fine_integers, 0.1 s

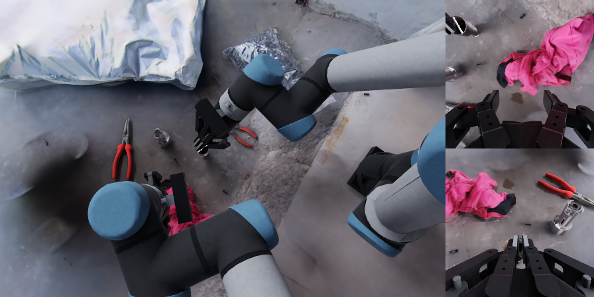R 473 -7 116, 19 64 -74, 96 -27 1, 5. L 435 169 201, 0 -1 -100, -76 65 0, 60. Camera 334 71 860, 11 -14 -98, -79 -61 0
47331,-662,11588,-20625,-15634,-7986,509,43472,16916,20070,13202,-28484,87,5985

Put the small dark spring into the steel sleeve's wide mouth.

47162,-654,11303,-20642,-15616,-7899,0,43466,16917,20075,13204,-28490,94,5970
